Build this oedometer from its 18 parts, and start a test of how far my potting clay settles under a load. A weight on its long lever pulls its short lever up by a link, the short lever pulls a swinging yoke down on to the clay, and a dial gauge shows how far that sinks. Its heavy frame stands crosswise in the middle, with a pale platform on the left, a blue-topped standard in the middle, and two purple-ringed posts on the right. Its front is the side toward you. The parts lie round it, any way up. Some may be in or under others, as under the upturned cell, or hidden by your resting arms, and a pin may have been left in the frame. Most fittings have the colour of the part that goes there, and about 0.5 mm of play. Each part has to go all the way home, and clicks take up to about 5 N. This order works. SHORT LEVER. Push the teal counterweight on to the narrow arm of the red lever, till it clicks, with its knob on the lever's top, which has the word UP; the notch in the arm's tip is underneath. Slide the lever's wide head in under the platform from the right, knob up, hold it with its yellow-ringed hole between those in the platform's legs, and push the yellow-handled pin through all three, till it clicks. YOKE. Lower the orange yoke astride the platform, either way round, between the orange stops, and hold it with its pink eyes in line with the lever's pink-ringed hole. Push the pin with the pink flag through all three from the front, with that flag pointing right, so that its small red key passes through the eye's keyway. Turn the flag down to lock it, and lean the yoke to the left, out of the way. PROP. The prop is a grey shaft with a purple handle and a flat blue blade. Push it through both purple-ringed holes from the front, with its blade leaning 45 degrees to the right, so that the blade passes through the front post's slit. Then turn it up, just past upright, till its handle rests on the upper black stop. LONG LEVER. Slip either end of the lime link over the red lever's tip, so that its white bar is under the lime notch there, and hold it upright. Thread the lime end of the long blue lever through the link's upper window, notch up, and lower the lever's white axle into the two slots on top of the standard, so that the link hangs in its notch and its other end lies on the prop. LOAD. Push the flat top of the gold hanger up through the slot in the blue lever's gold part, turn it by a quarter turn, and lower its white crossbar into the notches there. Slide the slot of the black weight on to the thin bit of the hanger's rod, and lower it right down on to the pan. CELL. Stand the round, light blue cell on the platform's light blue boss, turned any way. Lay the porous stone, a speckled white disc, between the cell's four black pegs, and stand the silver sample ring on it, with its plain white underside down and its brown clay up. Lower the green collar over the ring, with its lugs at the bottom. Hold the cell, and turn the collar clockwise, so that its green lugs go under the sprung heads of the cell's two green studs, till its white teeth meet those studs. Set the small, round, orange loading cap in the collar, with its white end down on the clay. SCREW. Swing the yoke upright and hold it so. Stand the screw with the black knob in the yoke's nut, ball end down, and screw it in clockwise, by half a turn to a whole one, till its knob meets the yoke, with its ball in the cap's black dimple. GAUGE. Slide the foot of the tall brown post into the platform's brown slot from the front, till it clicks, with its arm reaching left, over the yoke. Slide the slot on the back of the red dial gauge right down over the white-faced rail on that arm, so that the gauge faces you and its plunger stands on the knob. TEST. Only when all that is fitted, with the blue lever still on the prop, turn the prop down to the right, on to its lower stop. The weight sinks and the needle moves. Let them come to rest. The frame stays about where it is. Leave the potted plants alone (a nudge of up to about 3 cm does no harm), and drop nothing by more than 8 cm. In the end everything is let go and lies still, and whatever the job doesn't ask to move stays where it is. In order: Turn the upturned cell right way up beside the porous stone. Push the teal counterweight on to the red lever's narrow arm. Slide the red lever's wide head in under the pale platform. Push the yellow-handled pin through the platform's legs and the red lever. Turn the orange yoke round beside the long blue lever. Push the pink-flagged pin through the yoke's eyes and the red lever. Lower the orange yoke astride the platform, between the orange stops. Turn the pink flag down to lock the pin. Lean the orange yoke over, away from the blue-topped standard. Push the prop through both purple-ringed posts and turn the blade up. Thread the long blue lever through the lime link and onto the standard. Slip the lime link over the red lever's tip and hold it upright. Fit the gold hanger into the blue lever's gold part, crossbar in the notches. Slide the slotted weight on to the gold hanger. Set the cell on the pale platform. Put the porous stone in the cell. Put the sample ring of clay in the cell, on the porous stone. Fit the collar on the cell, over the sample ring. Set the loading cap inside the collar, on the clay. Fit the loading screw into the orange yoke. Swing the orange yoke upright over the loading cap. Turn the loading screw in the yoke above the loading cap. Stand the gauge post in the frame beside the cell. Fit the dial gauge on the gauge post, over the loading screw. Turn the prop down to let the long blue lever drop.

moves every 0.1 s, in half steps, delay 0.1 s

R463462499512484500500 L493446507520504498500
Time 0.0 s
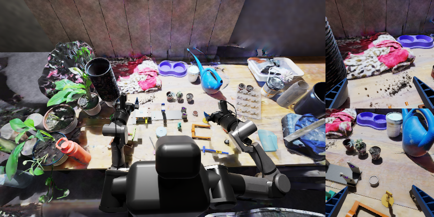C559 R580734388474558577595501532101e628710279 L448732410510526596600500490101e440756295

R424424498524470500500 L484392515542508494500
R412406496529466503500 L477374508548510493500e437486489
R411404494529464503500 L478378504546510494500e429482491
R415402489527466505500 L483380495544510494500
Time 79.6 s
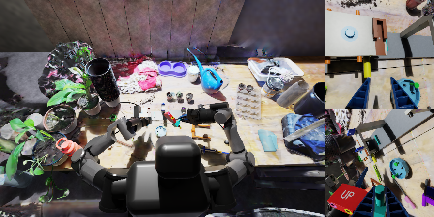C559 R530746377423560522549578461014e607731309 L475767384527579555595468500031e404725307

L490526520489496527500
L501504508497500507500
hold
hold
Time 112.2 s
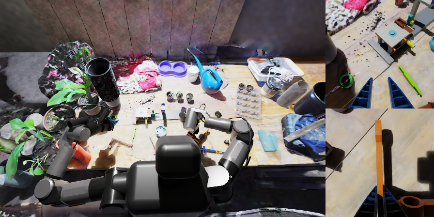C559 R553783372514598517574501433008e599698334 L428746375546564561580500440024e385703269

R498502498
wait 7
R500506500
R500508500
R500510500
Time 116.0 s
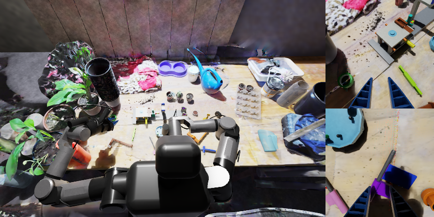C559 R514778344494600503600506506029e581702341 L428746375546564561580500440024e385703269

R411500437489448506500
R409500437489448508500e421528504
R446500463495472505500e453522500
R483500487498494502500
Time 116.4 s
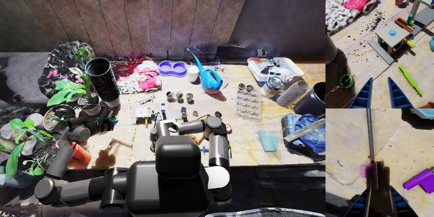C559 R497779331490599492591512540029e567706343 L428746375546564561580500440024e385703269

hold
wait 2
R500522500
R498544498500500502500
R499540494
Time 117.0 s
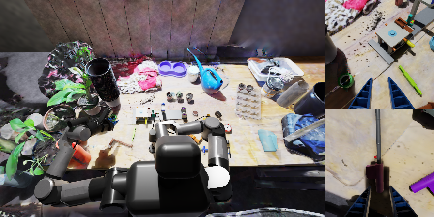C559 R495781331489599493590513542029e566708343 L428746375546564561580500440024e385703269

R499526494
R497512496498500500470
R500506498498500500470
R500502498500500500484
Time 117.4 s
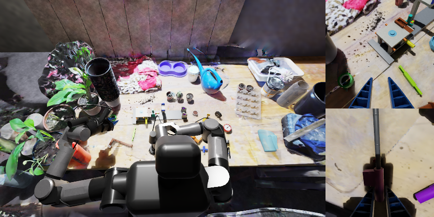C559 R495786330489599492590514541015e566711342 L428746375546564561580500440024e385703269

R500500498500500500487
R500500498500500500487
R500500498500500500487
R500496500
R500490500
R500474500
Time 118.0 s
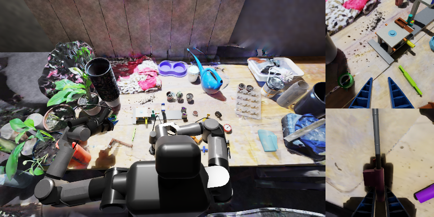C559 R495786330489599492590514541013e566710342 L428746375546564561580500440024e385703269

R498462502
R497450507
R499444504
R499464506
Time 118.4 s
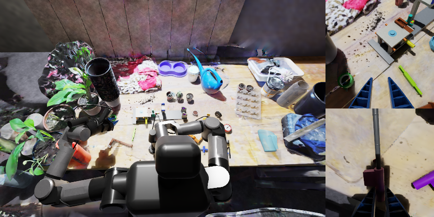C559 R495778329489599491590514541013e566707343 L428746375546564561580500440024e385703269

R499488506
R501498504
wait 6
R507476539505504503490 L535488524485504483500
R517452580509510506490 L570478550471508463500
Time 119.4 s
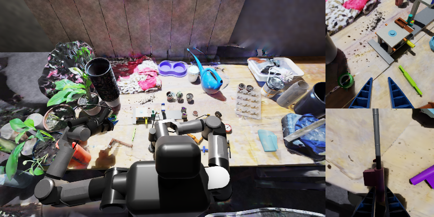C559 R495774331488599492590514541013e567704343 L430746376548565559579496439024e386703272

R519442602514514508490 L581466564468510459500
R518442598514512508490 L585466564468512457500
R518442598512512508490 L592468558470512457507
R518444598512512510490 L597472551470510457507
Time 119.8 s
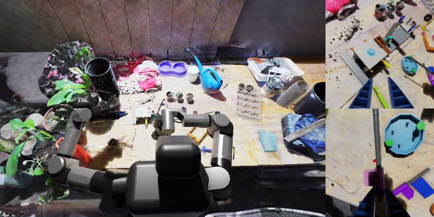C559 R499763351483599502592515536013e574698344 L446742387571559539568458440025e391707296

R518444598514512510490e522484496 L603486528467512455500
R520442598514512508490e516486497 L605500507467512455500
R511468557507508505490 L598518482466510458500
R503490518 L591526463466510458500
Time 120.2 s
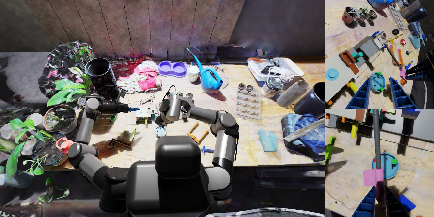C559 R503752370478597512594518530013e578694343 L467740391590539521544426450030e404716313

L584534450466510458500e551576501
L581540444464510458500e556580494
L580536447465510456500
L578536447465510456500
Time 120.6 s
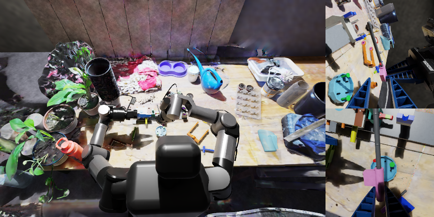C559 R503751371478597512594518529013e578693343 L485746381599512506514406469030e414730314

L545524467479506475500
L512510490493502493500
hold
hold
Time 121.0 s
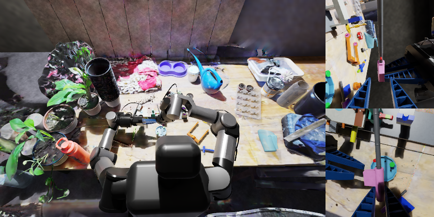C559 R503751371478597512594518529013e578693343 L493750375600498502498402481030e421737313

hold
hold
L517496503500498502500
L531496502499498504500
L532498498499500506500
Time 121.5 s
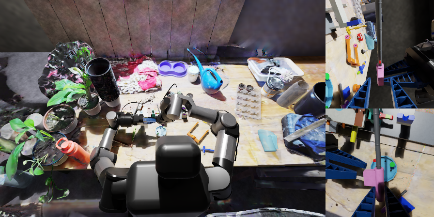C559 R503751371478597512594518529013e578693343 L495749376600498503499402480030e421737313

L518502499
L514502499
L516502499
L518500499
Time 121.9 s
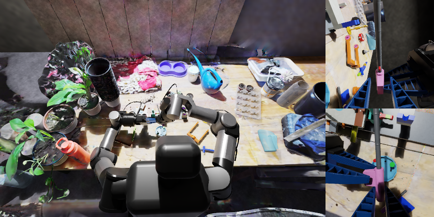C559 R503751371478597512594518529013e578693343 L499749376600501503501402481030e422738313

L516502499
L512502500
L512500498
L514500499
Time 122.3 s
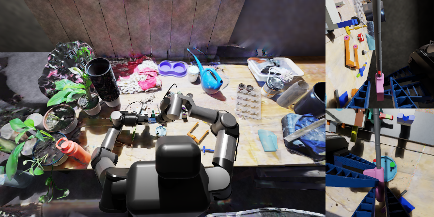C559 R503751371478597512594518529013e578693343 L502749376600501503501402481030e423738313

L512502498
L506502499500500500471
L504502499500500500471
L502502500500500500485
